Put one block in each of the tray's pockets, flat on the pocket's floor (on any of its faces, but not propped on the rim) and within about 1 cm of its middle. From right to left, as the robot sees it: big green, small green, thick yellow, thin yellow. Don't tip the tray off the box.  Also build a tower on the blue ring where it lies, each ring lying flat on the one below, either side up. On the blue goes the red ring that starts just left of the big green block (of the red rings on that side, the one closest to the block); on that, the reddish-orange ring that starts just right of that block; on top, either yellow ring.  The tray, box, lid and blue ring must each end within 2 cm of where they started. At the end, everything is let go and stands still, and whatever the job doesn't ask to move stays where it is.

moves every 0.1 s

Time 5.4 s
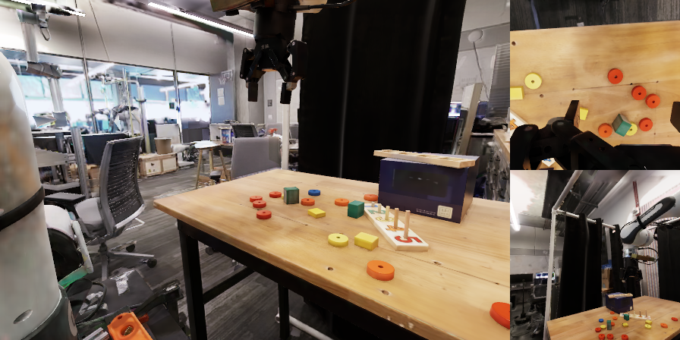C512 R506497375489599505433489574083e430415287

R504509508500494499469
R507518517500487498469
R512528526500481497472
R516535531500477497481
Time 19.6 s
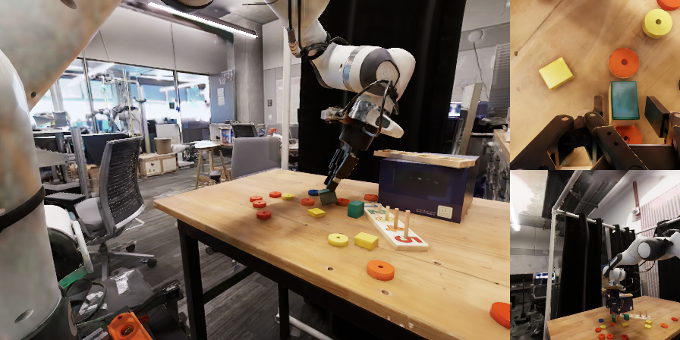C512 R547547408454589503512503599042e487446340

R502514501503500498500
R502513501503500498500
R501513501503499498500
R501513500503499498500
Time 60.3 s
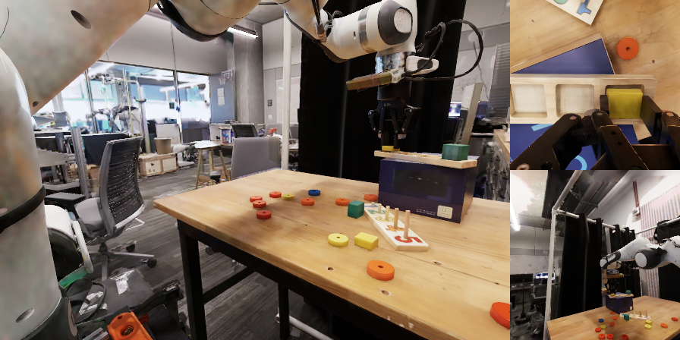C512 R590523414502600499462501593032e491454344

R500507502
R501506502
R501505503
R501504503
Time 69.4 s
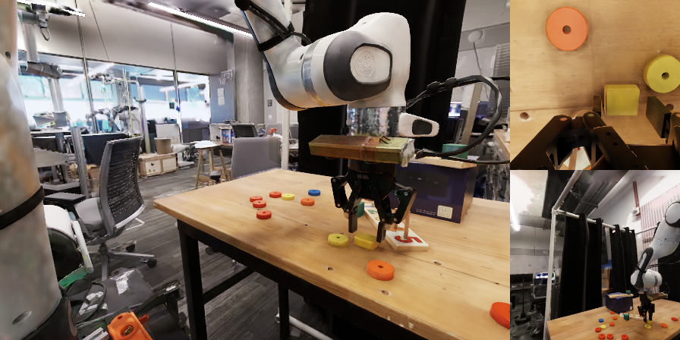C512 R549555354498600499433499574044e464419313

R503505501
R503504501
R502503501
R501503500
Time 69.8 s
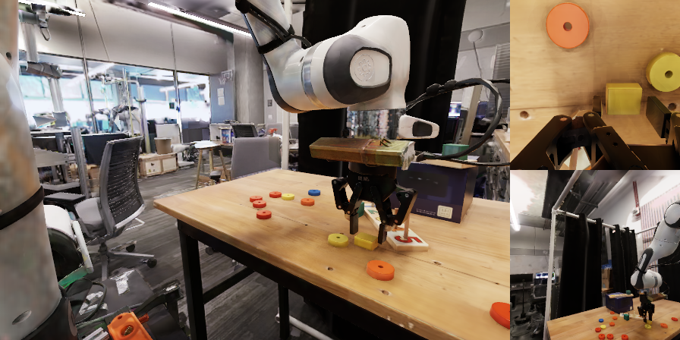C512 R550556354499600499433500574044e465420313

hold
hold
hold
hold
hold
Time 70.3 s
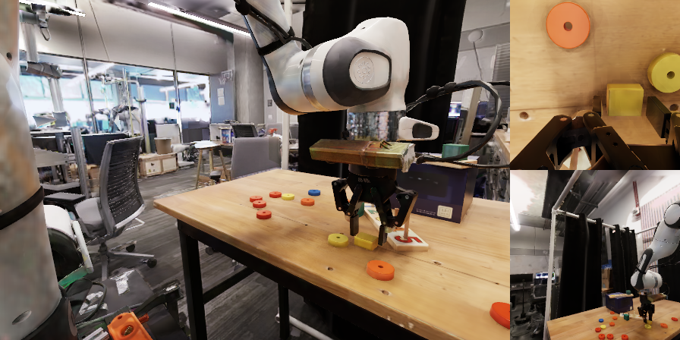C512 R550556354499600499433500574044e465420313

R500499500500500500460
R499499500500500500460
R500499500500500500460
R499499500500500500467
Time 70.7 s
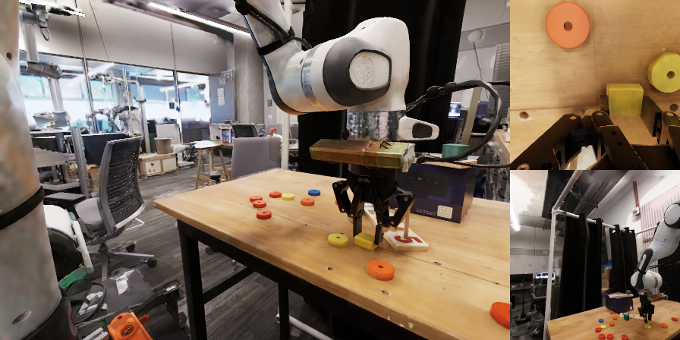C512 R550556354499600499433500574032e465420313

R499499500500500500468
R499499500500500500468
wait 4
R499487500
R499474500
R504455505500502500490
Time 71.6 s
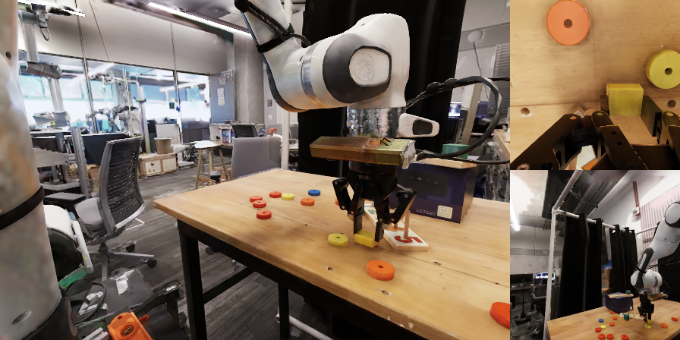C512 R550554355500600500433500574032e464419312

R508440509499504500490
R520434520499507500490
R528436529498509500490
R537445537497510501490
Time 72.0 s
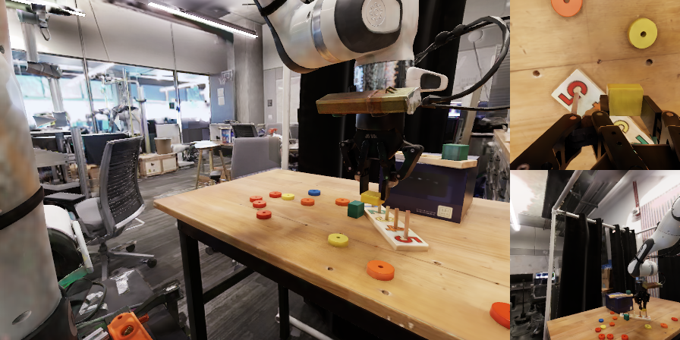C512 R555535361501600503437498577032e460417309

R542455543496511501490
R542467542495510502490
R541477541495509502490
R539483539496509503490
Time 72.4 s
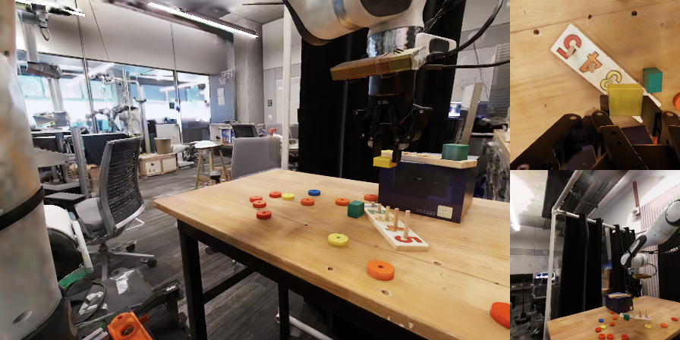C512 R565522372502600503443499582032e464420313

R529492529496507503490
R529491528497507503490
R529488530497508502490
R531483534497508502490
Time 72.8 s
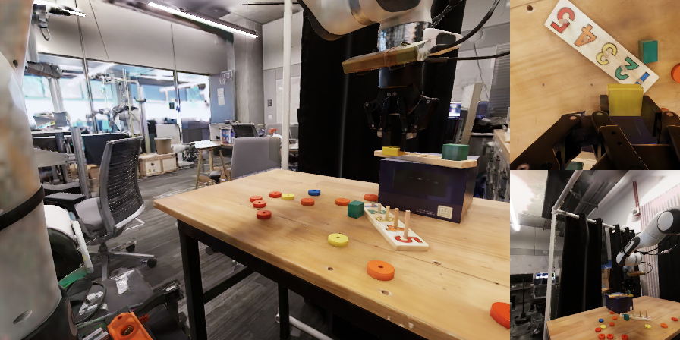C512 R573518379501600502447499585032e470424320

R525487527497507502490
R526489530497507502490
R529491532497508502490
R533490536497508502490
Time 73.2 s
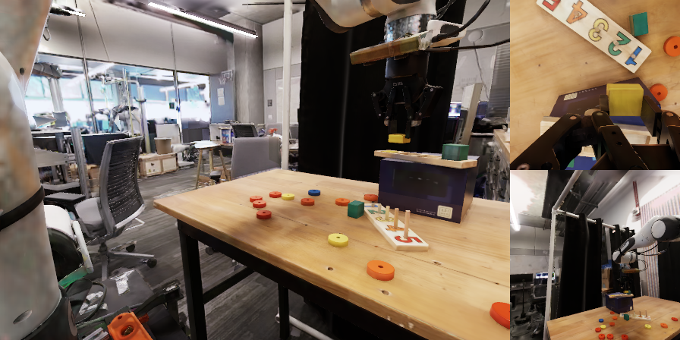C512 R580513387501600502452499587032e476429325

R527494529497507502490
R529501530497507502490
R529507529497507502490
R529509530497507502490
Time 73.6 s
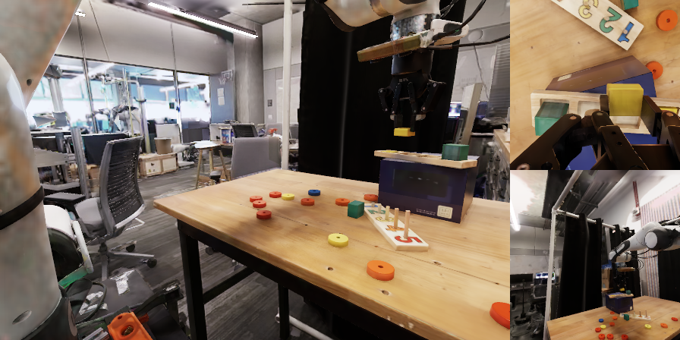C512 R587511394501600502456499590032e483436331

R527510529498507502490
R520509522498505502490
R515513517498504501490
R510515513498504501490
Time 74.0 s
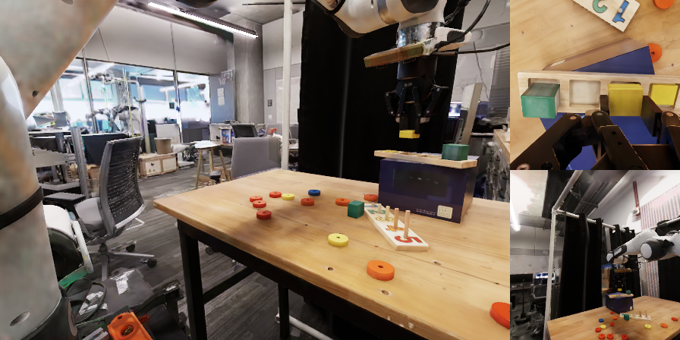C512 R593513400501600502459499591032e490445336

R506515511498504502490
R504515509498503502490
R503514508498503502490
R502514508498503502490
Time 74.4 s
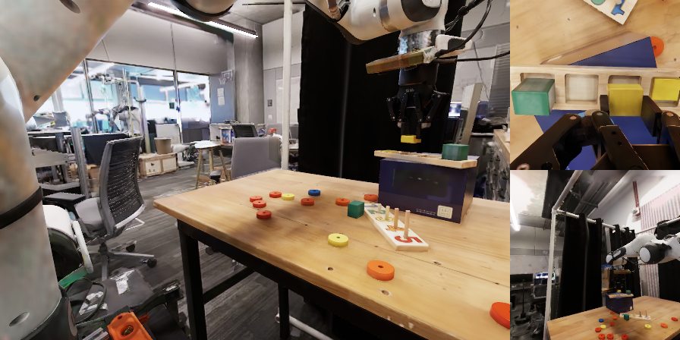C512 R595515402501600501460499591032e492449337

R501514508498503502490
R501513508498503502490
R500511506498503502490
R499508505498503502490
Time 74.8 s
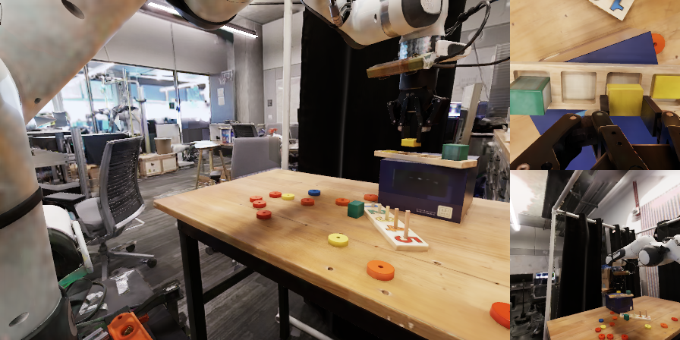C512 R596518403501600501460499592032e493451338

R497507504498503502490
R496505503498502502490
R496505503498502502490
R496505503498502502490
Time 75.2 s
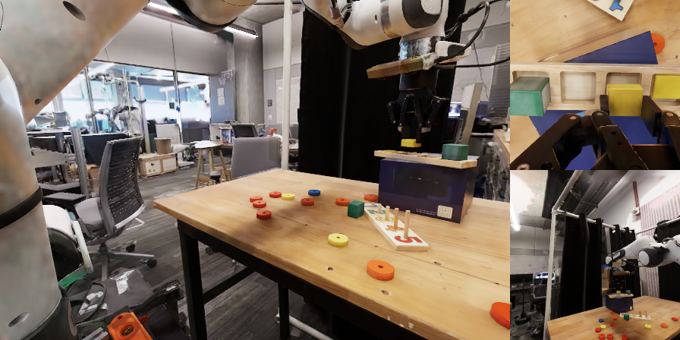C512 R596518403500600501461499592032e494452339

R497505503
R499505502
R500503501
hold
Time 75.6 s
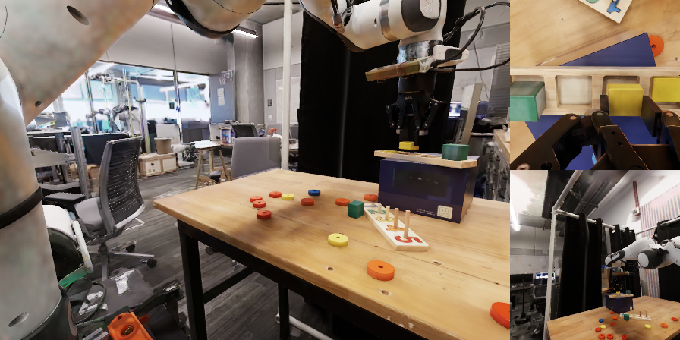C512 R596520404499600500462500593032e495454339

hold
R500498499
R499498499
hold
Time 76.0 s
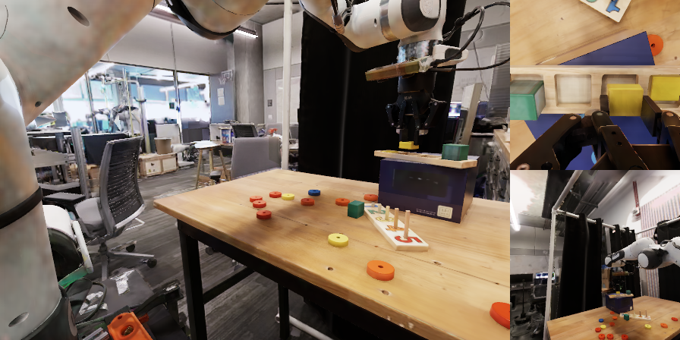C512 R596519404499600500462500593032e495454339

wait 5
R499504498
R499507498
R499509499
R499510499
R500511500
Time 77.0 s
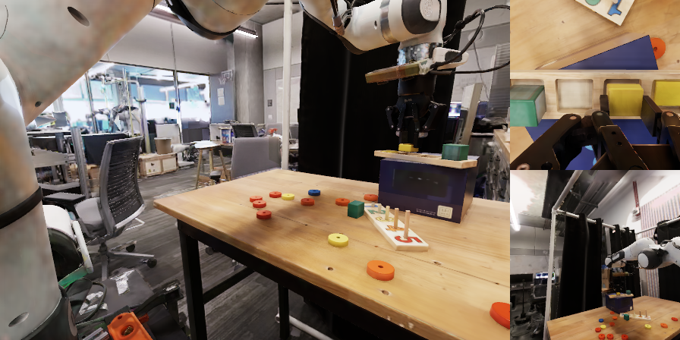C512 R595521403498600499462500593032e495454339

R501509501
R502509502
R503509502
R503507502
